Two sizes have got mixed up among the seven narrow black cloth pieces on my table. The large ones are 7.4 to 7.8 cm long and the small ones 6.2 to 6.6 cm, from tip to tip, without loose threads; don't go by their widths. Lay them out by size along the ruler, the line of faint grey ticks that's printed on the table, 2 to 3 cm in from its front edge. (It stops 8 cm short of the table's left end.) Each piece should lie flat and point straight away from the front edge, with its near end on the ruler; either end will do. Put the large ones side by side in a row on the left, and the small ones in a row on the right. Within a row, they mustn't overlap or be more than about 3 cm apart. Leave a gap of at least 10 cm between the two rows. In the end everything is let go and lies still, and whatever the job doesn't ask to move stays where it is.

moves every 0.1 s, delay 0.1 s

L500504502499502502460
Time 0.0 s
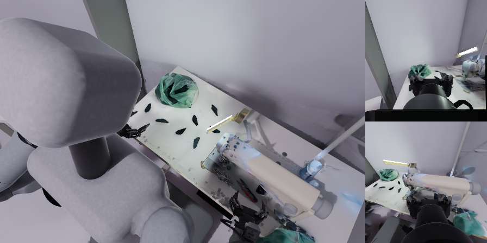C560 R562736306532557576592501460090e480668181 L458733390570527566569497427090e343682286

L500508505497504503460
L501519515493510508472e481513543
L501530522490515513491e477521566
L501532529491518517500
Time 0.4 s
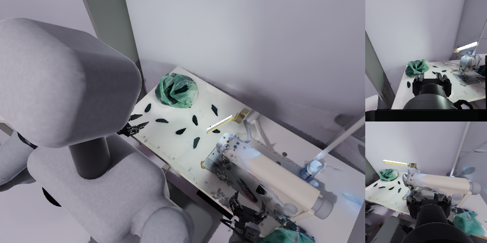C560 R562736306532557576592501460090e480668181 L458740393574539554561496421051e339685298

L500536530491518518500
L500535533493518519500
L499537532493519520500
L500537531495519520500e507485608
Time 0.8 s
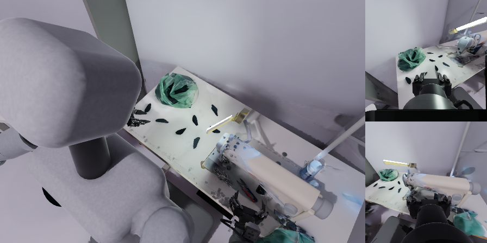C560 R562736306532557576592501460090e480668181 L459755403571566526537497407051e335691334

L499539531497518521500e517476605
L498535525498516519500
L498529522499513515500
L499518513499508509500
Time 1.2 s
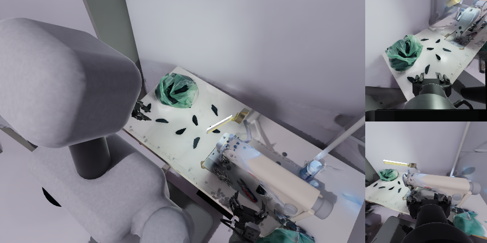C560 R562736306532557576592501460090e480668181 L459769414554584506512499401051e341686370

L500508509500503504500e509493520
L500504503e503492512
L499502502
hold
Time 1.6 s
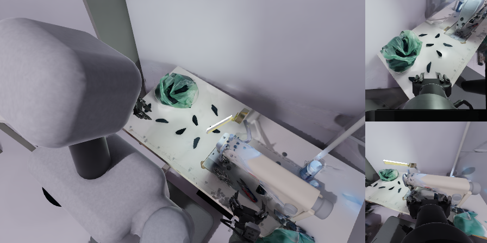C560 R562736306532557576592501460090e480668181 L459773416549587503507500400051e346685378

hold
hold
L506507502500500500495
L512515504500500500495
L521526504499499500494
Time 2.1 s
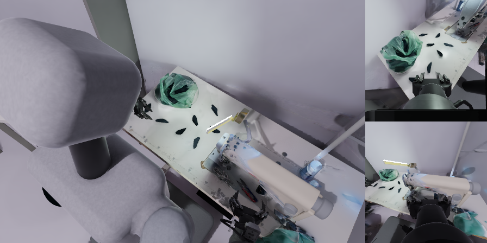C560 R562736306532557576592501460090e480668181 L461775418549587504507500400048e348687379

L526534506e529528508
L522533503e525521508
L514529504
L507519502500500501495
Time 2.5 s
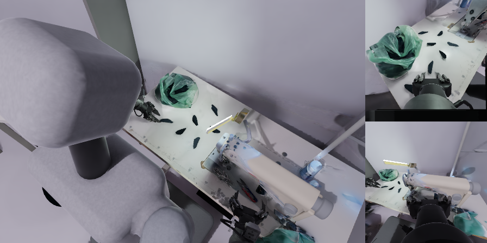C560 R562736306532557576592501460090e480668181 L470787419549587504508500400044e357696380

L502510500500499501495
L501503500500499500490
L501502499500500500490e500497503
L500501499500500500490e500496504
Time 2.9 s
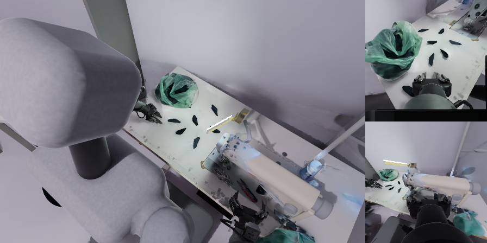C560 R562736306532557576592501460090e480668181 L471791420549587504508500400037e359699380

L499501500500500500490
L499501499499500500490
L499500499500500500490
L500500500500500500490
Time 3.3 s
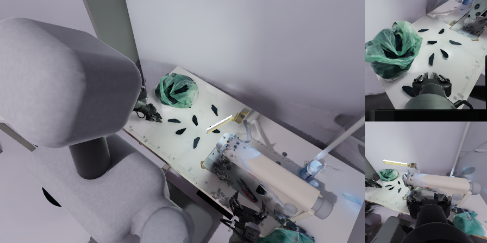C560 R562736306532557576592501460090e480668181 L471791420549587504509500400021e359698381

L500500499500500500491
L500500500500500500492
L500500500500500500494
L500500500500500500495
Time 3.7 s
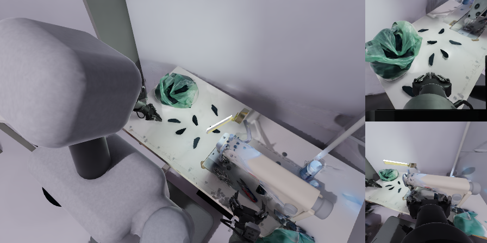C560 R562736306532557576592501460090e480668181 L471791420549587504509500400010e359698381

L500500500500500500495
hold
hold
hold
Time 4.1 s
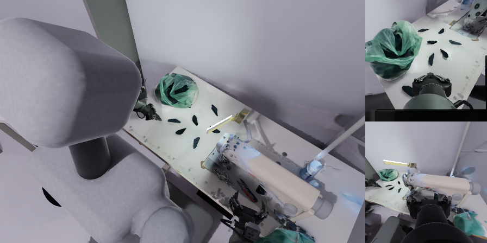C560 R562736306532557576592501460090e480668181 L471791419549587504509500400000e359698381

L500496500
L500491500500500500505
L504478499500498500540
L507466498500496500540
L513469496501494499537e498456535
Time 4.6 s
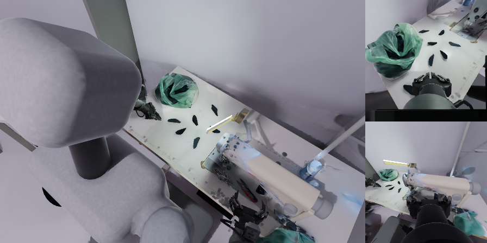C560 R562736306532557576592501460090e480668181 L471785419548587505512499401020e358695383

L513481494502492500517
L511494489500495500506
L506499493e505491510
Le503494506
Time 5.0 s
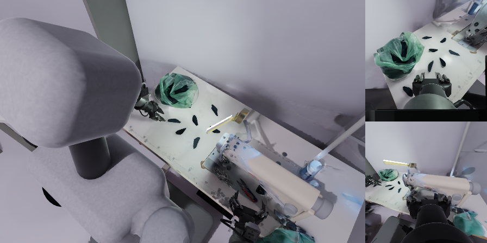C560 R562736306532557576592501460090e480668181 L476778417548587510521500402046e359684392

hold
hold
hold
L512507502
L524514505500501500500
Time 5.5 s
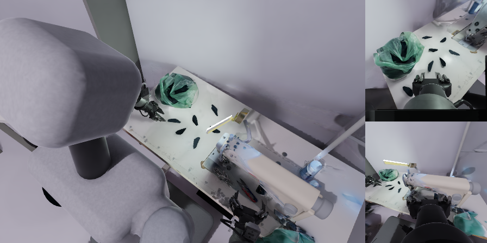C560 R562736306532557576592501460090e480668181 L477779417548587510521500402046e360683394

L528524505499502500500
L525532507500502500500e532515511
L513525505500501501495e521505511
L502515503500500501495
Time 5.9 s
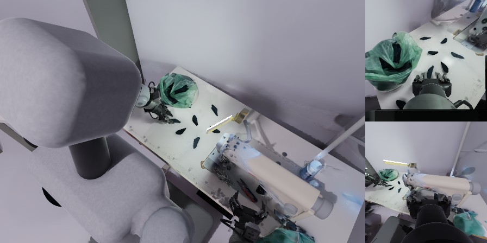C560 R562736306532557576592501460090e480668181 L487788418549587509518500402046e370690396

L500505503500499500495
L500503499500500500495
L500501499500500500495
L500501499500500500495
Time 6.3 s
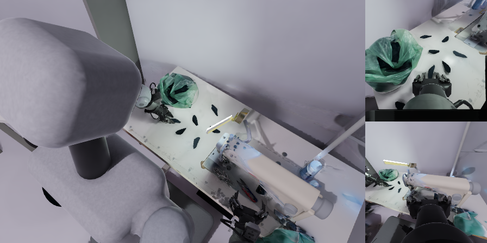C560 R562736306532557576592501460090e480668181 L487791420549587509518500402039e372690397

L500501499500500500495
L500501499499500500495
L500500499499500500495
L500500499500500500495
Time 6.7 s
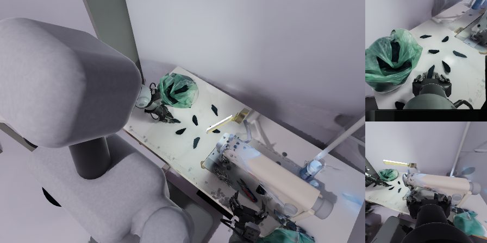C560 R562736306532557576592501460090e480668181 L487791419549587509518500402034e372690397

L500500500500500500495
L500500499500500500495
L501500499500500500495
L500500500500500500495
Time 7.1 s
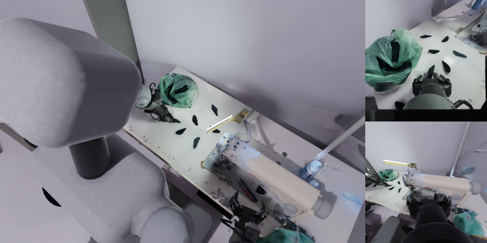C560 R562736306532557576592501460090e480668181 L487791419549587509518500402027e372690397

L500500500500500500495
L500500501500500500495
L500500501500500500495
L499493500500500500495
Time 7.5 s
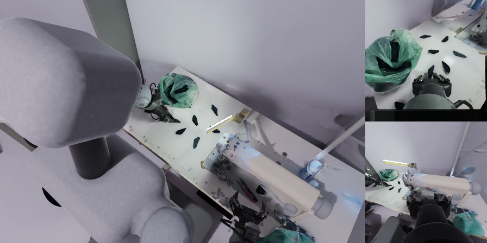C560 R562736306532557576592501460090e480668181 L487791419549587509518500402024e372691397

L499486500500499500508
L487476499500491500500
L474471497501483500500e471478495
L464478492500479500500e468475492
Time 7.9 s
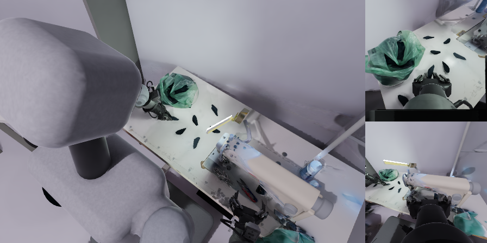C560 R562736306532557576592501460090e480668181 L483784420547587514529500404024e367688396

L463484488500478499500
L461491488500478500500
L461493488500478500500
L461496489500477499500
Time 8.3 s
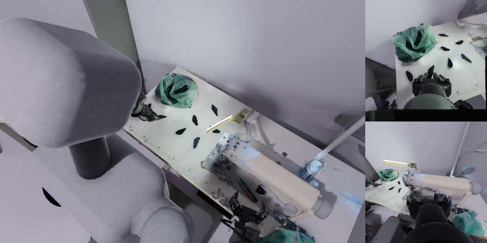C560 R562736306532557576592501460090e480668181 L466779417539587529560500420024e355679392

L460499489499477499500
L459503490499476500500
L460505491500476501500
L463511490500478500500
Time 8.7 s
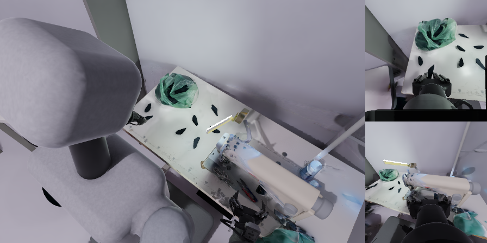C560 R562736306532557576592501460090e480668181 L449779415526587542585500447024e349675388

L464516491500480500500
L476524494499488501500
L490528497499495501500
L497519500
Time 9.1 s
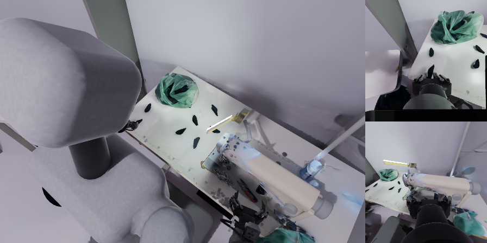C560 R562736306532557576592501460090e480668181 L438787412516587546595500468024e347676386

L497510500
L500503501
hold
hold
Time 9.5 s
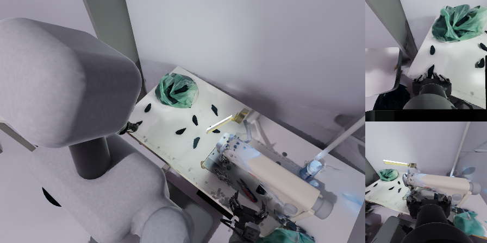C560 R562736306532557576592501460090e480668181 L437790412515587546595500469024e348679385

hold
hold
L500500500500500500514
L500500500500500500510
L500495500500500500506
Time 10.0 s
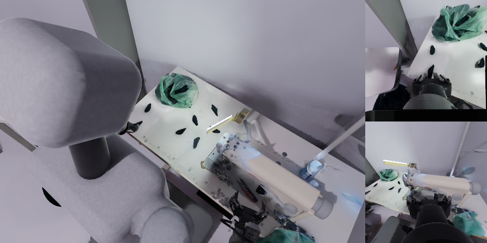C560 R562736306532557576592501460090e480668181 L437790412515587546595500469027e348679385

L500489500
L506476512497502501512
L513466524493503502512
L522466542492503502508
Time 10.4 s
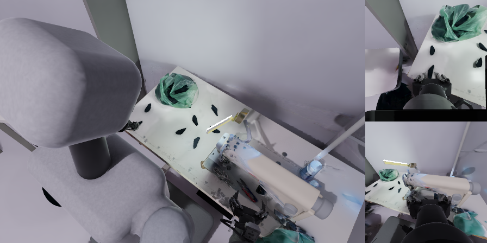C560 R562736306532557576592501460090e480668181 L438785413514590541594500467040e348676387

L525474547490504503500
L521483547491502504500
L518488543493501503500
L511495526495501502500
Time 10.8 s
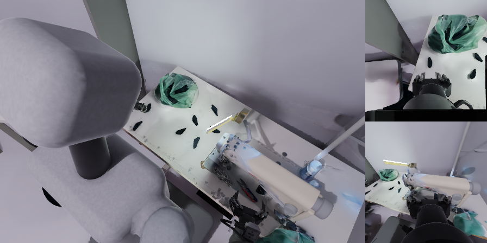C560 R562736306532557576592501460090e480668181 L446777427511595528593500462045e353677391

L504498517
L501500505
hold
hold
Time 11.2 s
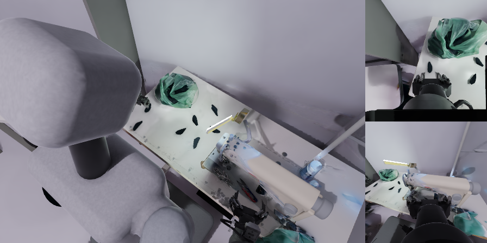C560 R562736306532557576592501460090e480668181 L449776434510597523592500462045e358681394

hold
L503510507
L505521513
L504533513499499500500
L503537512
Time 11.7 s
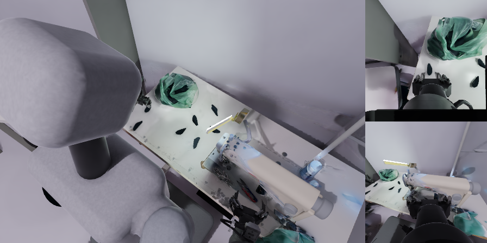C560 R562736306532557576592501460090e480668181 L451782438510597524592500461045e361684394

L500527507499498501495e512503507
L498515502500499501495e506494508
L499504503501500500490
L498501501500500500490
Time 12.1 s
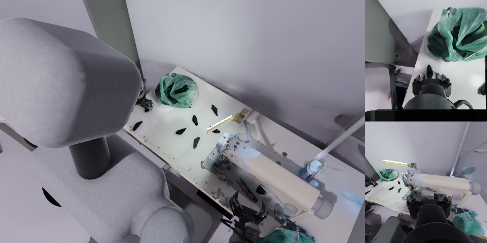C560 R562736306532557576592501460090e480668181 L452791440510597523593500462040e365686396

L498500501500500500490
L499500500500500500490
L499500500500500500490
L499500500500500500490
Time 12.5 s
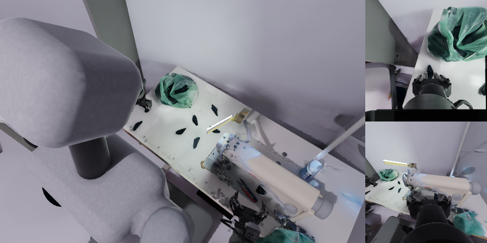C560 R562736306532557576592501460090e480668181 L452791440510597523593500462028e365686396

L499500500500500500490
L500500500500500500495
L500500500500500500495
L500500500500500500495
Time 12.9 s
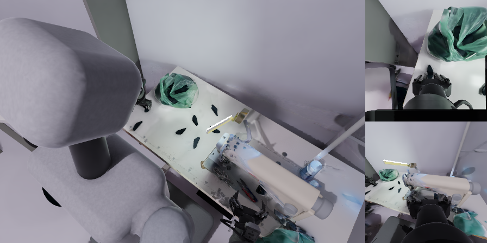C560 R562736306532557576592501460090e480668181 L451791440509597523593500462027e365686396

L501493499500500500505
L501486498
L510477482500502500500
L519471466500504500500
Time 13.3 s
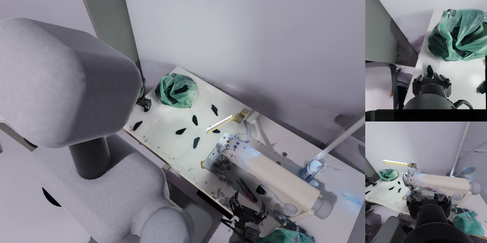C560 R562736306532557576592501460090e480668181 L451789439509597523593500463027e364685396

L528477452500506499500e502496504
L528483448500507499500e506501504
L527491444500508499500
L529494443500507499500
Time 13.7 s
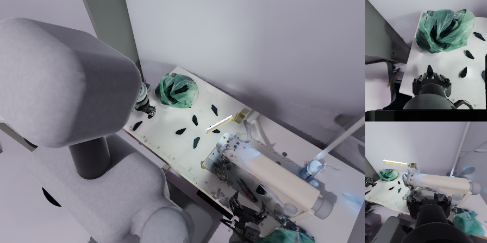C560 R562736306532557576592501460090e480668181 L459780423510597523590501457027e365684397

L527498442499507500500
L528499443499507499500
L527502444499506499500
L526505443499507500500
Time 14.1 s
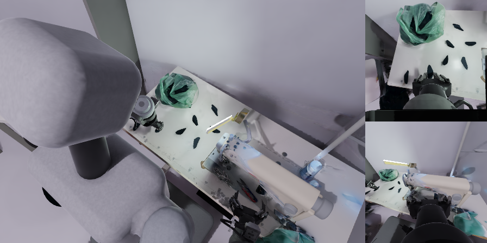C560 R562736306532557576592501460090e480668181 L471778398513597522585500448027e373693396

L524512447500506500500e530524496
L523517450499505500500e530522495
L513523470499504500500
L505527489
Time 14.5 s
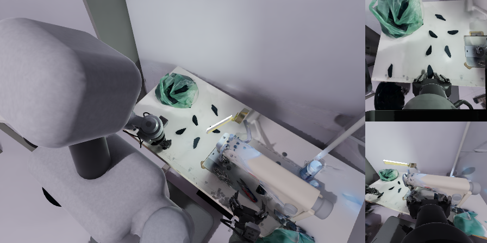C560 R562736306532557576592501460090e480668181 L481784377515597520581499441027e384702394

L497520498
L499510498
L501504500e505498504
Le504498504
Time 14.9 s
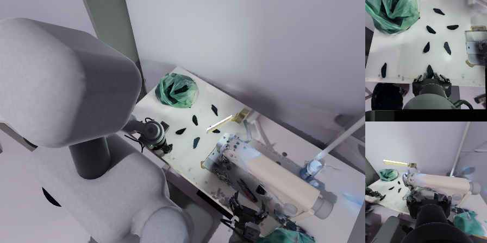C560 R562736306532557576592501460090e480668181 L481790376515597520580499441027e385704393

hold
hold
hold
L500500501501500501514
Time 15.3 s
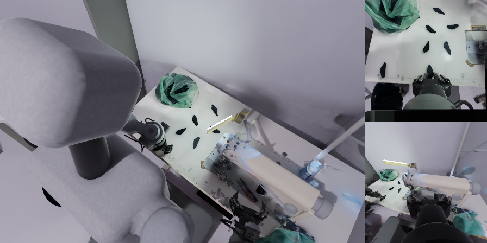C560 R562736306532557576592501460090e480668181 L481790375515597520580499441027e386704393

L500499501501500500510
L501494500500500500506
L500488499
L506475513500507500509e502482516
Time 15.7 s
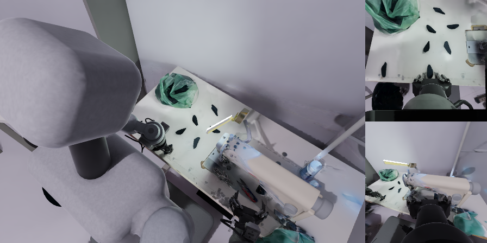C560 R562736306532557576592501460090e480668181 L481789375514597520581500441036e386703395

L511466526500513499509e501471525
L517469542502518499506
L518479544501522500500
L514488543502518500500
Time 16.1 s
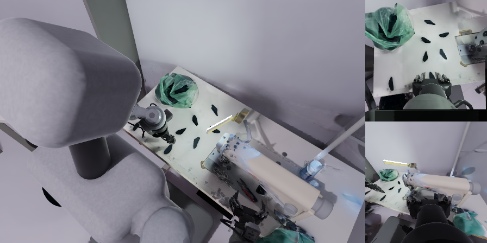C560 R562736306532557576592501460090e480668181 L485779383518597516568499427044e387695401

L511492539502514500500e509462523
L507497522501509500500e511465521
L501499519502504501500
L499503505
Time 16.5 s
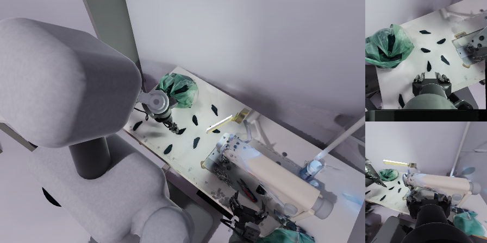C560 R562736306532557576592501460090e480668181 L491775397522597512550499413044e389682409

L500501504
hold
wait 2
L507510504
L513521507
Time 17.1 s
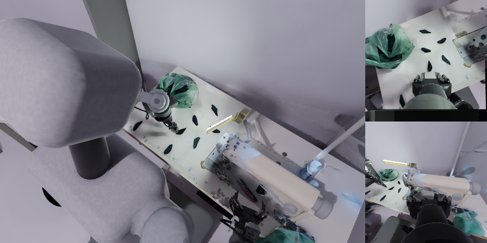C560 R562736306532557576592501460090e480668181 L491776398522597512549500413044e391681410

L513533508
L511539508500498501500e525503503
L504529505500498501495e520494506
L499514505501500501495
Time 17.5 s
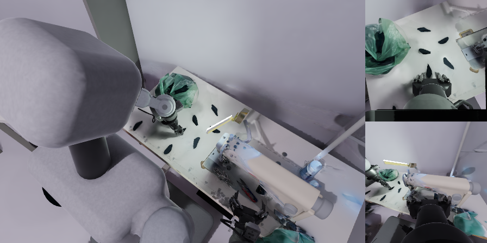C560 R562736306532557576592501460090e480668181 L497789400522597512550499413044e398684410

L499505503501500500490
L501501500500500500490
L500500499500500500490e502496502
L500500499500500500490
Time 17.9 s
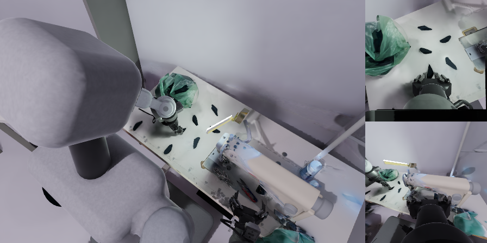C560 R562736306532557576592501460090e480668181 L496791402521597513550500413032e400683411

L501500499500500500490
L501500498500500499490
L500500499500500499490
L499500500499499500495
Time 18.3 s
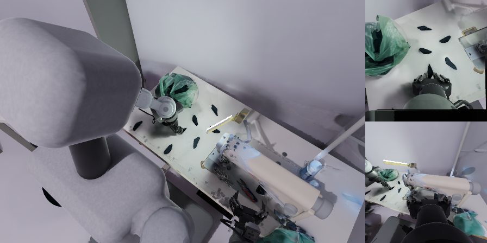C560 R562736306532557576592501460090e480668181 L497791401522597513550500413026e401682411

L500500501500499500495
L500500502501500500495
L500500501500500500505
hold
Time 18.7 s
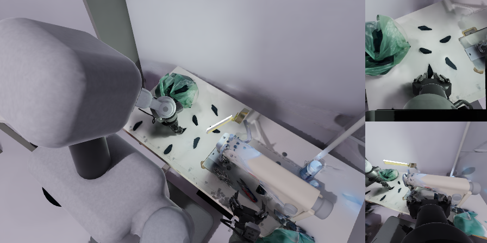C560 R562736306532557576592501460090e480668181 L496791401522597513550500413026e401682411

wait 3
L500492499
L500484499
L497472481501493500500
L493465463501486500500e500491504
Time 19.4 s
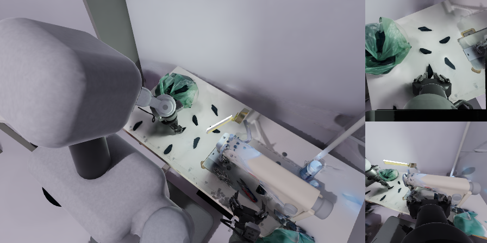C560 R562736306532557576592501460090e480668181 L496787401520597514553501415026e400681411

L492476441499483498500e505503499
L489488439500481499500
L487507435498482500500
L491516441498483499500
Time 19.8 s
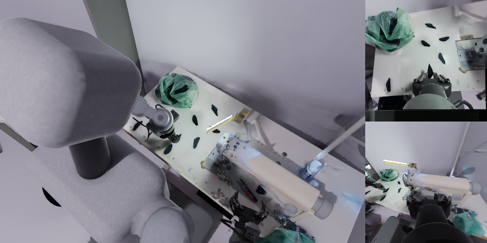C560 R562736306532557576592501460090e480668181 L491779381517597520575501434026e402684410

L492525464499490500500
L495530482499497501500
L498522498
L498512499
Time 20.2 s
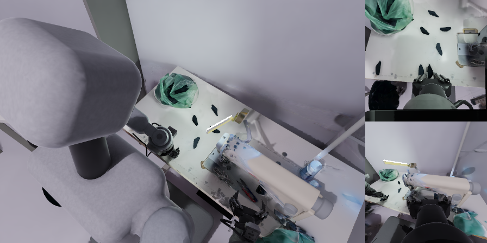C560 R562736306532557576592501460090e480668181 L489789369514597521583500444026e406694405

L500504500e505495504
L500502499e505494504
hold
hold
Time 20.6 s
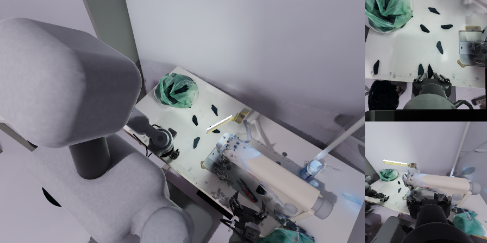C560 R562736306532557576592501460090e480668181 L489791368514597521583500444026e408693406

hold
hold
L500499499500500500514
L500499500500500500510
L500494500500500500506
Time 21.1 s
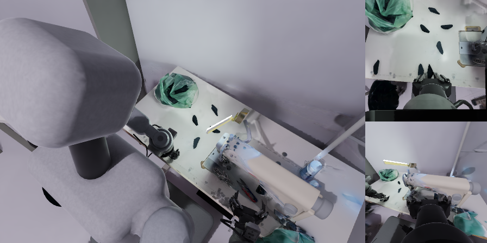C560 R562736306532557576592501460090e480668181 L489791368514597521583500444032e408693406

L500489499e504489507
L512481514500499499519e508484510
L524477528501498499519
L536480540503495498513
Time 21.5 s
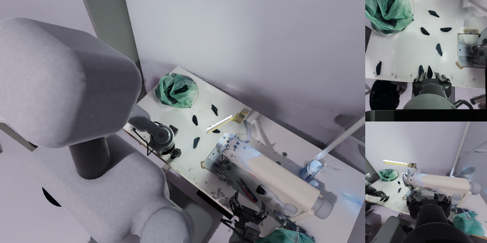C560 R562736306532557576592501460090e480668181 L491786371514597520583500445046e410689408

L539486544503495498500
L538490547503495498500
L539492549503494498500
L539494547503494499500
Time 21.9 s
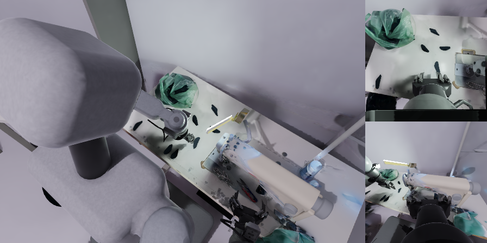C560 R562736306532557576592501460090e480668181 L505780386515596524586500449054e416686410

L539494548503494499500
L539495548503494499500
L538496549503493499500
L537497548503493499500
